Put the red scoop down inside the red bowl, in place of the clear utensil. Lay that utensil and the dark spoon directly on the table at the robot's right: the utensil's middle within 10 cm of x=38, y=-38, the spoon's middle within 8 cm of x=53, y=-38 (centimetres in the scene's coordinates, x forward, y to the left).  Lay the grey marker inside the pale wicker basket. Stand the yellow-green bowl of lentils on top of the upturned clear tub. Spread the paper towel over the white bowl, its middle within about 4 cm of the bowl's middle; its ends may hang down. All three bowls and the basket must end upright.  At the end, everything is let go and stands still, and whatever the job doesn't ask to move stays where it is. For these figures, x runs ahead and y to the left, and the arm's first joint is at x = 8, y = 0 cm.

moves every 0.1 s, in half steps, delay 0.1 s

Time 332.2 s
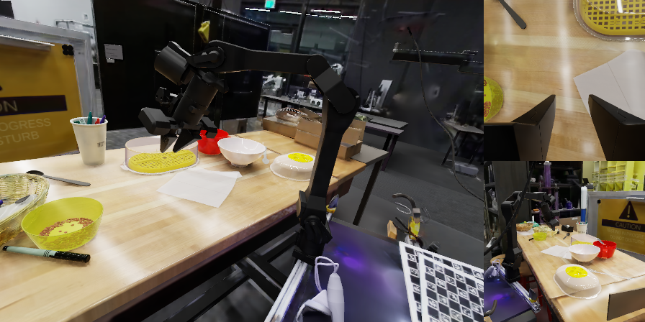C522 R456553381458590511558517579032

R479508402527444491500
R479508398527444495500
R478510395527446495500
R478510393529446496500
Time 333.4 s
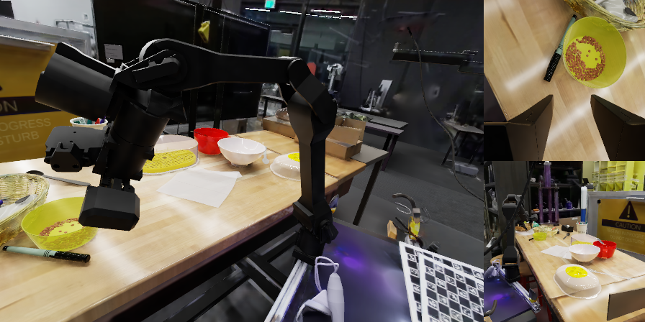C522 R445558328456589512467472590036

hold
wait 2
R481512495501498498500
R459522489500496500500
R442532483500496500500
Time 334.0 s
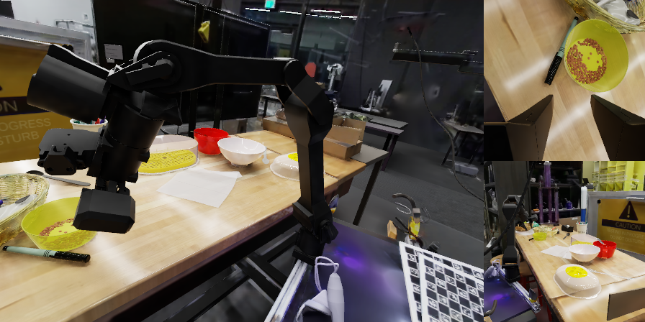C522 R443559327457589512466472590036

R433540479501494498500
R447538487
R462536494
R472534500
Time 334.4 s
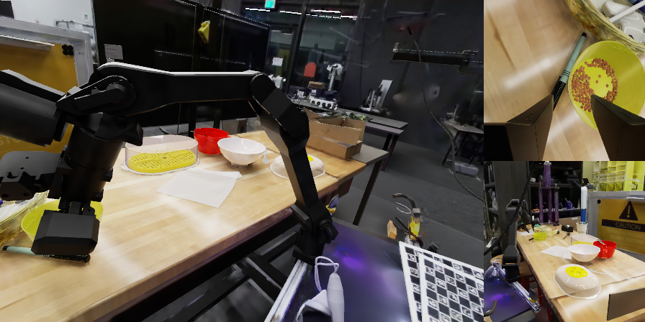C522 R432567324458590511463472589036

R476536502
R484530503499500502495
R489522500500498500495
R494510500500498500467
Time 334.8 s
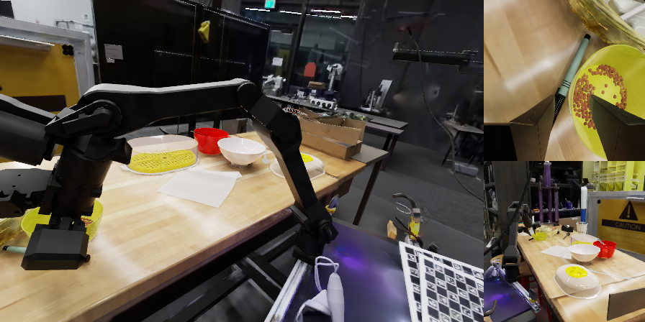C522 R428574325457590510463472589031

R498504499500500500472
R500502500500500500483
hold
hold
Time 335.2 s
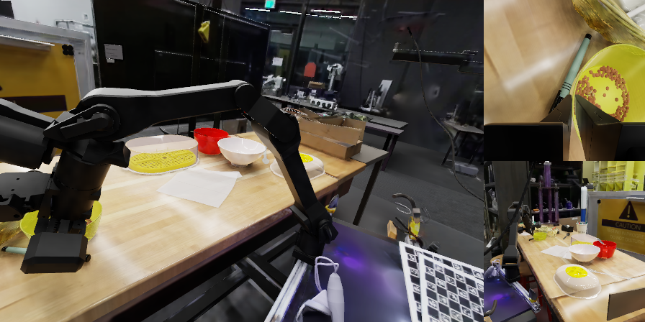C522 R428575325457590510463472588002

hold
R513488501
R527478502
R533458504
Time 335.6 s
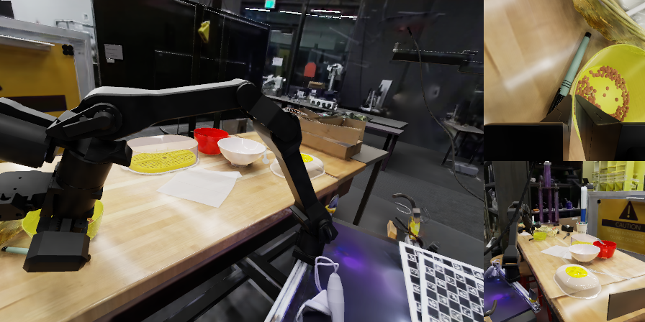C522 R429574325457590510462472588002

R532440506
R531424537500502500499
R530418569500506500499
R522440607500508500499
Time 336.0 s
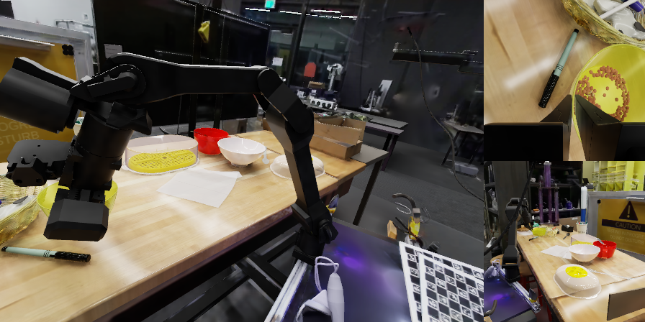C522 R435561329458590510463473589002

R514466627499506502499
R510488636500506500499
R509488636500508500499
R509488634500508500499
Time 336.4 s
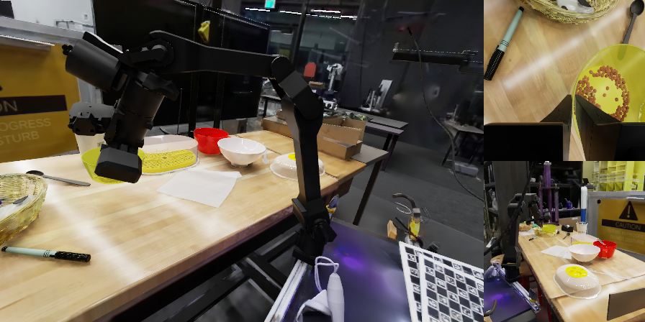C522 R438554355458590512468473591002

R510488636500506500499
R510486636500506500499
R509484636500506500499
R509484636500506500499
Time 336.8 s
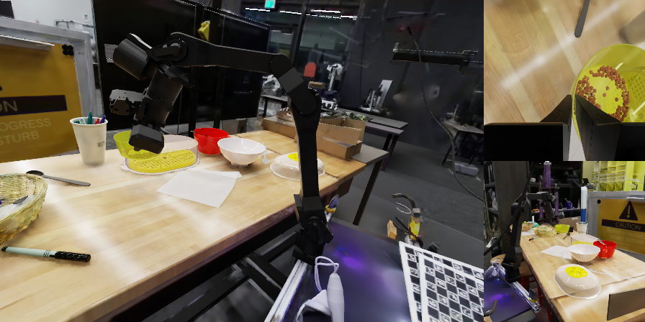C522 R440552382459590513473474593002

R507488633500506500499
R506490631500506500499
R507492629502506501499
R500504603502504501499
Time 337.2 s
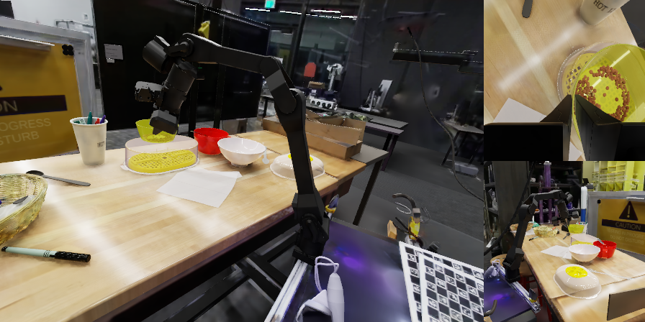C522 R441550409460590514478475594002

R494520579500504500499
R489530541
R487534517
R492530503
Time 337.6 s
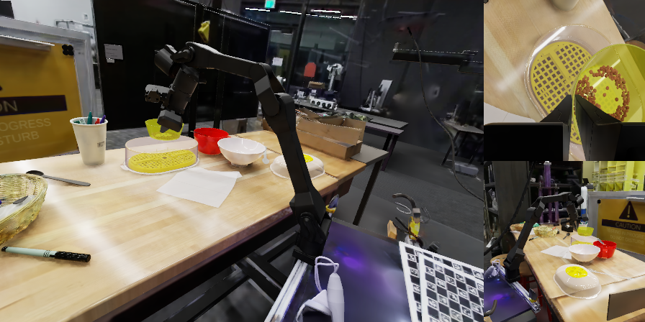C522 R440554423460590515481476595002

R496522500
R500510500
hold
hold
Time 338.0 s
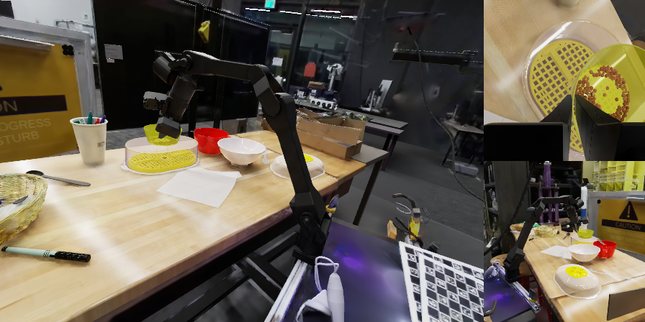C522 R439558423460590515481476595002

hold
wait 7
R499500497500500500525
R500500500500500500525
R500502500500500500521
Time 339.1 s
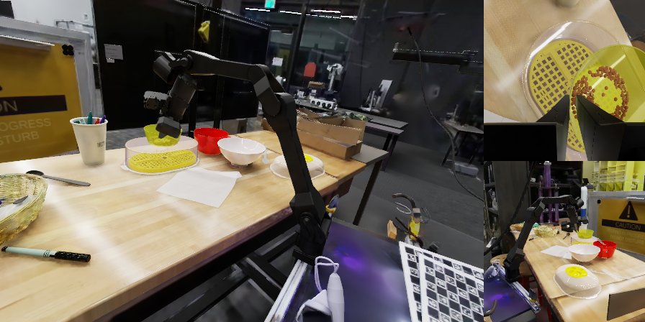C522 R439557423460590515480476595016

hold
hold
hold
hold
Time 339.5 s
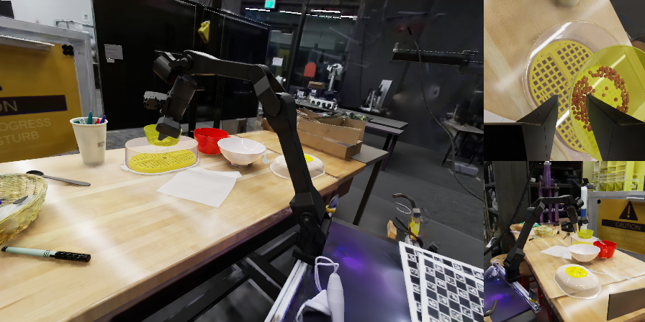C522 R439558423460590515480476595027

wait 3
R508478497
R517458494
R524424475507500511500
R531404458509502521500
R515448414505502521500
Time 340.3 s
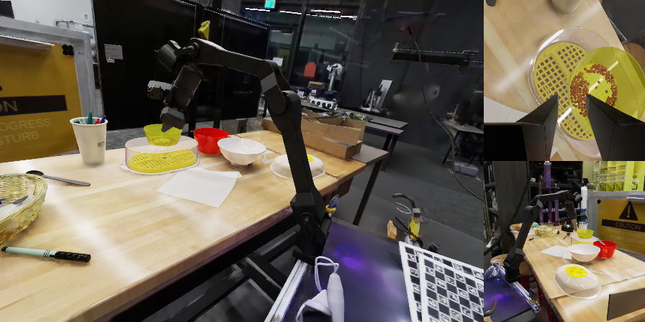C522 R443547420456588517481473594027

R500496380499504519500
R490534364494504515500
R489534365494504517500
R488536367491504518500
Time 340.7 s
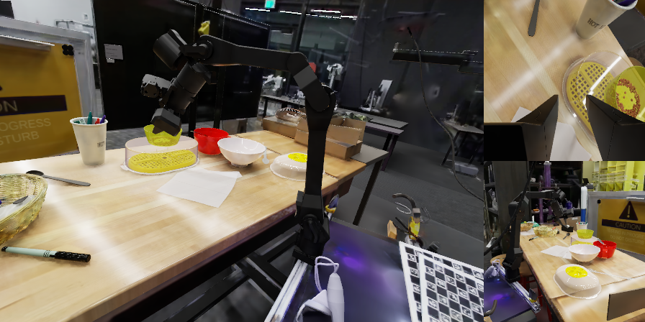C522 R443546397446582519488470595027

R486540367488502519500
R488538367488500521505
R488536367486500520505
R488536367483502521505
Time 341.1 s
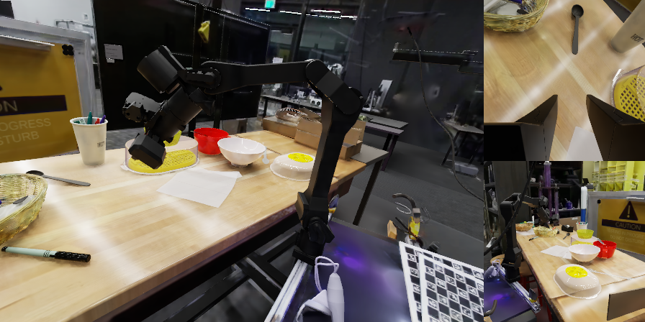C522 R441553370435575514492475597029

R489536365481502521500
R488536367480502520500
R487536369478502519500
R489534387479504516500
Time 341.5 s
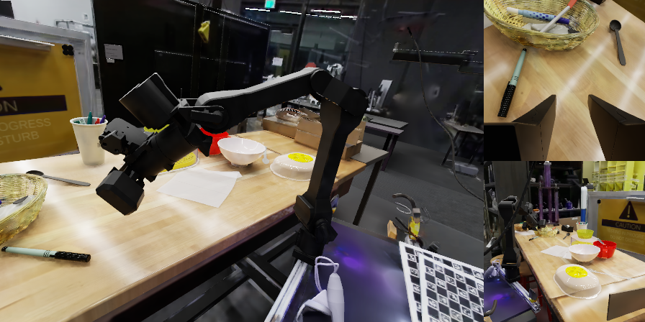C522 R439560343425566507497486599031

R492528403482504513500
R493518433488502508500
R496512454491502507500
R497506480
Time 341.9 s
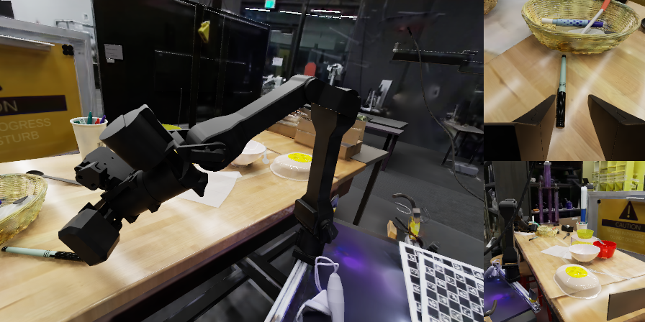C522 R438565326420560502499496600031

R498504493
hold
hold
hold
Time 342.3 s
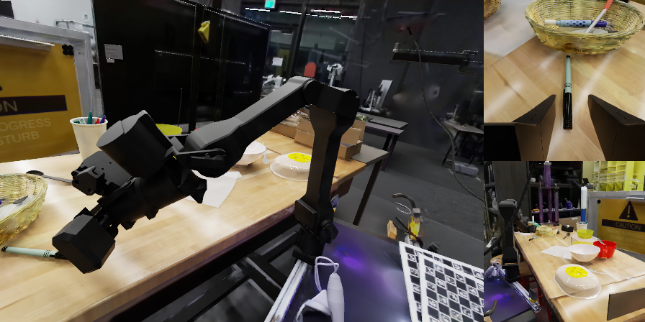C522 R437566324419559502501498600031

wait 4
R483512500498502493500
R467524498496502483500
R453532499493504478500
R449538500491506478500
R453532499494504487500
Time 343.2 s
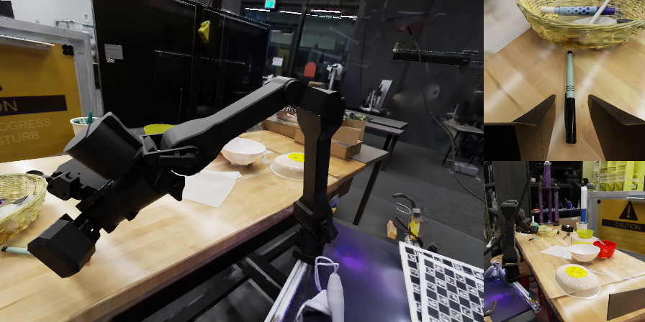C522 R431572324427568502502500600031

R462526498
R468526499
R468524501
R478516500
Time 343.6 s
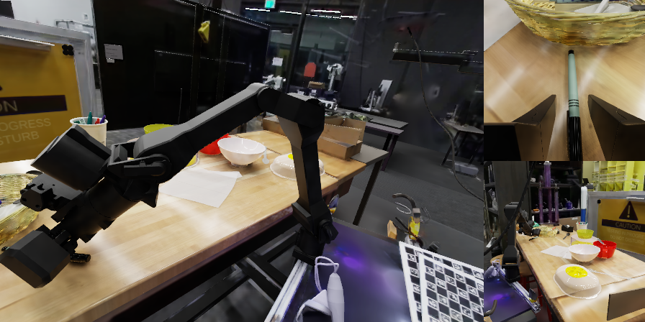C522 R424578324430571501504502600031

R489512500
R494508500
R496508500
R496504500500500500469
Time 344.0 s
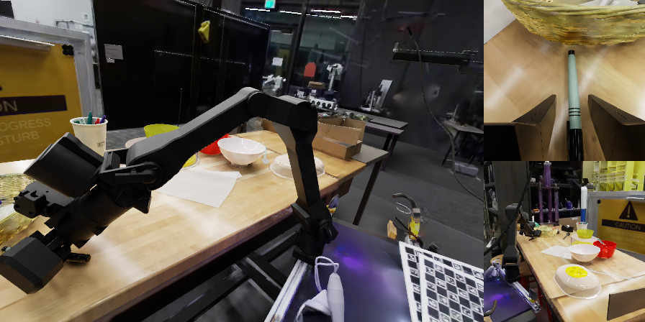C522 R421581324429571501504502600031

R501502498500500500469
R501500498500500500483
R501502498500500500493
R498500499500500500493
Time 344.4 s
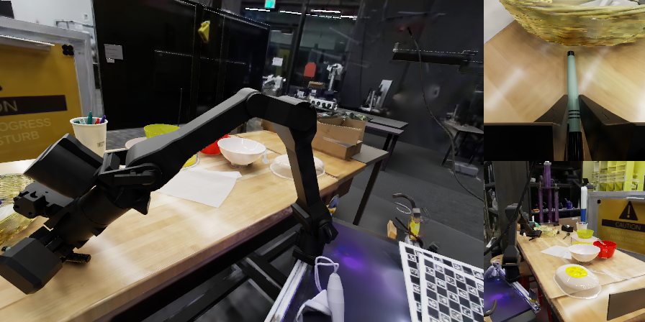C522 R421581324429571502504502600008

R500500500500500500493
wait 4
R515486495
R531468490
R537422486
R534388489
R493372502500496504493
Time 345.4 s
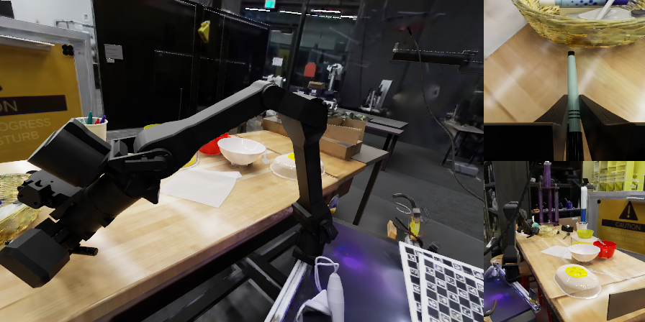C522 R426572322430571501504502600008

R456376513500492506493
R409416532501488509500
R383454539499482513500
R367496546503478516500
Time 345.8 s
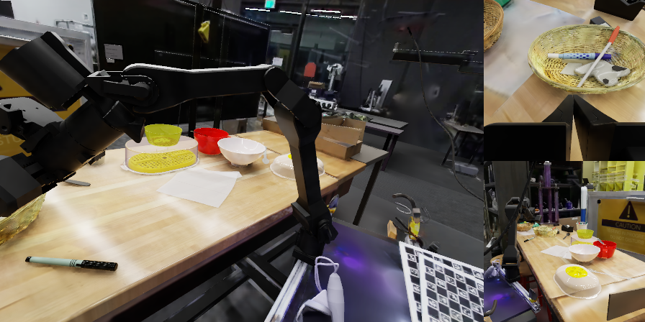C522 R414551325426568497498503600000

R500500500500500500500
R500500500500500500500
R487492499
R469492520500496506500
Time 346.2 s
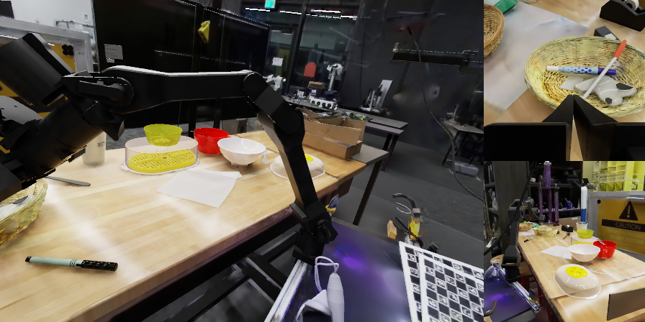C522 R406552327425566492492503600000

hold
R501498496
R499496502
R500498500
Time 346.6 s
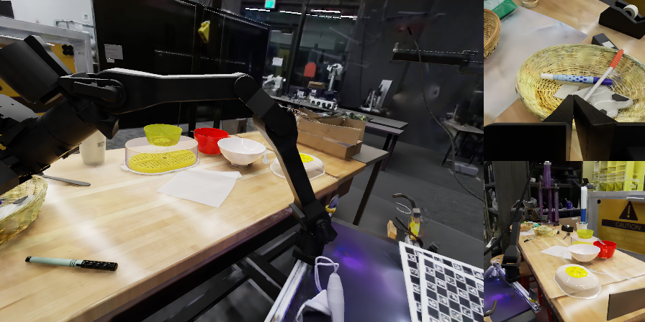C522 R404552328425565491491503600000

R500494500
hold
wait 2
R519504496501502496525
R537506493501504492525
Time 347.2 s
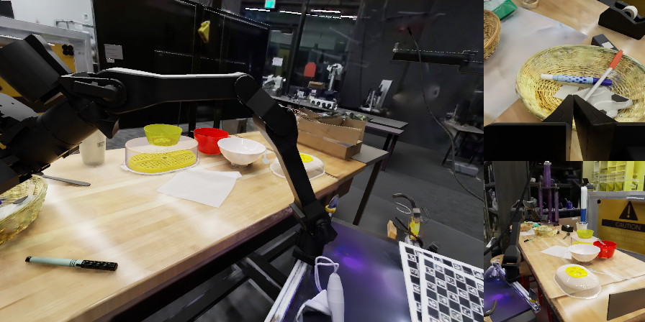C522 R405552328425565492491502600003

R570512486499506485523
R596516478498508482500
R609522477501510479500
R612522476505508481500
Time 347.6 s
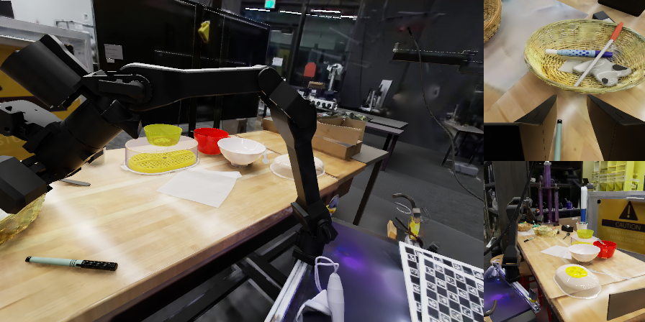C522 R420554325431572496496502600029

R597518481504506484505
R581516484502506488505
R555510491503504493505
R538508495502502494500
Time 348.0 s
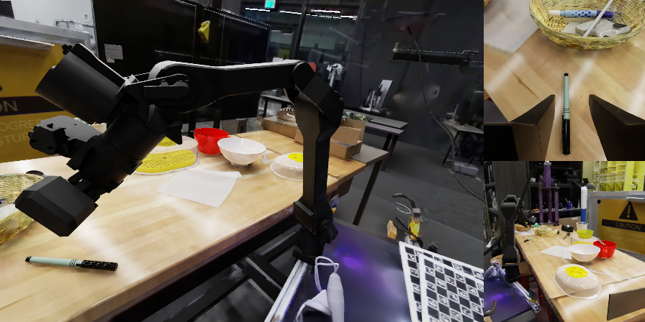C522 R438556322438579501501500600033

R519504496
R506500500
hold
hold
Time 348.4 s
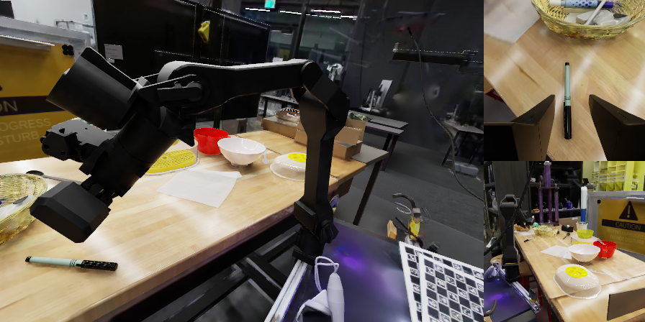C522 R442557321439580502501499600033

hold
R498520499
R499538497500502504500
R496562499502502507500
R497576497501500509500
R493568497501500509500
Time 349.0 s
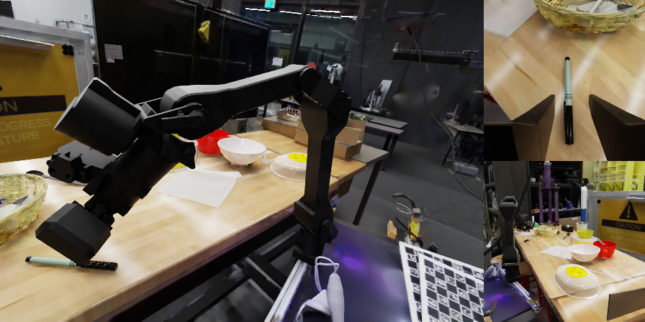C522 R441566321437578503502498600033

R488556498500500506500
R482540497
R477532500
R477528500
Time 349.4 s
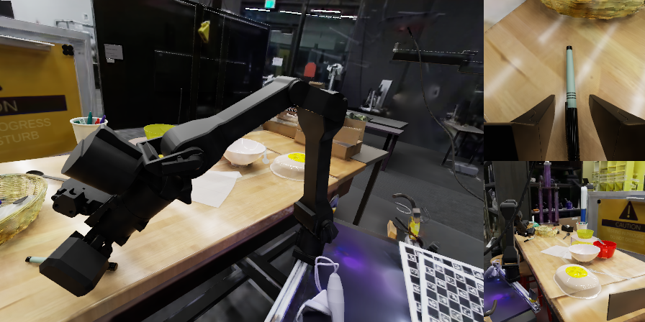C522 R439576321434575503502498600033

R475526499
R484518498
R492512499
R494508498500500500496
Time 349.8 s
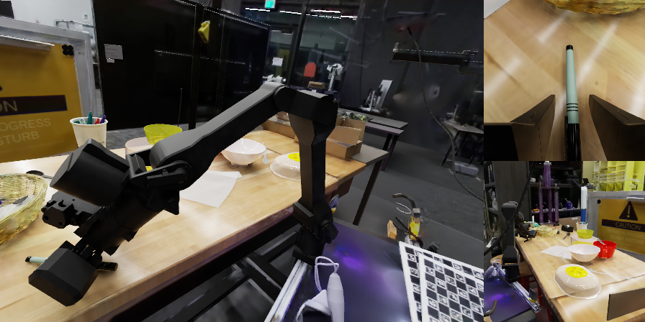C522 R435581321434575503502498600033

R496508499
R498506499500498500469
R499506504501500498475
R499506502501500498487
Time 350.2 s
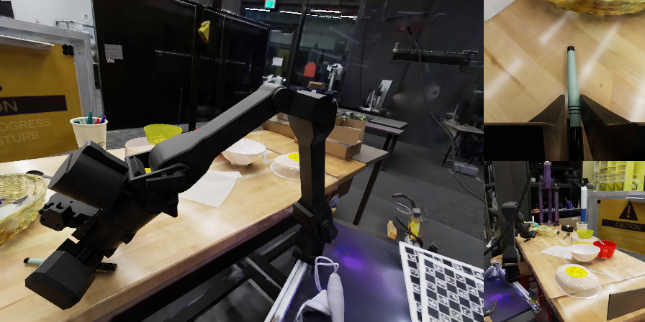C522 R435581320434575501501499600011

R500504500500500500493
R501506503500500500493
R501506503501502498493
R501506503
